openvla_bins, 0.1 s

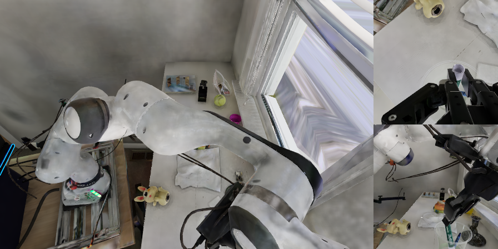R 68 281 537, -40 25 88, 69 -54 47, 16. Camera 720, 0 -63 -77

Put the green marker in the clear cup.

129 128 128 128 128 128 83
